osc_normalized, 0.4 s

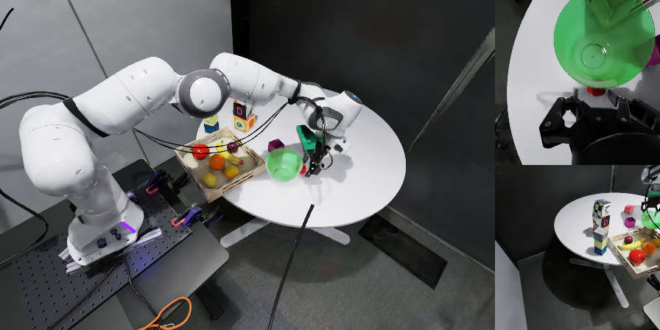R 656 -254 33, -23 16 -96, 64 77 -2, 73. Camera 55 -542 758, 46 48 -75, 73 -69 0

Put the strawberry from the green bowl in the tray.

[-0.036, 0.020, -0.046, 0.009, 0.022, -0.002, -0.65]
